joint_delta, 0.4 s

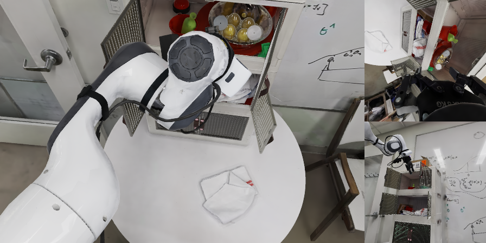R joints -77 -37 69 -119 49 144 48, 658 24 712, 66 -11 -74, 74 27 62, 87. Camera 120 6 1315, 49 10 -87, 21 -98 0

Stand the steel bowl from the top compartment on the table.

R287485688597616546624500
